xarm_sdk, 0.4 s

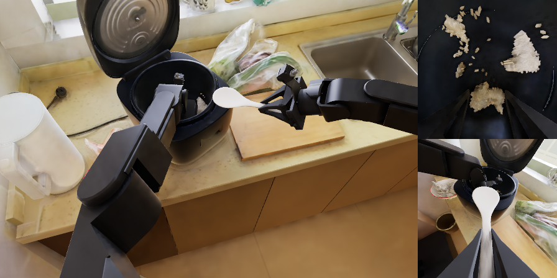R 516 -178 233, 53 66 -53, 81 -57 9, 16. L 655 9 66, 26 -10 -96, -35 -94 1, 64. Camera 113 71 773, 54 -15 -83, -27 -96 0
right.set_servo_cartesian([515.7, -177.8, 233.1, 170.2, -57.2, 63.2])
right.set_gripper_position(136)
left.set_servo_cartesian([655.0, 8.7, 65.9, 179.6, -16.5, -20.2])
left.set_gripper_position(541)

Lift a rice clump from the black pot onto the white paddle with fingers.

right.set_servo_cartesian([515.5, -177.9, 233.2, 170.2, -57.1, 63.2])
right.set_gripper_position(0)
left.set_servo_cartesian([654.3, 8.2, 65.6, 180.0, -16.3, -20.4])
left.set_gripper_position(490)
